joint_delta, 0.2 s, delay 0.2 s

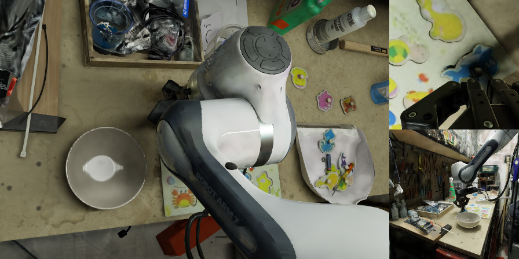R joints -31 23 20 -115 -25 134 44, 574 -149 26, -7 -15 -99, 63 76 -16, 11. Camera 444 203 715, 13 -48 -87, -6 -88 48

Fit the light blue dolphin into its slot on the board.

R507503500506500491509521
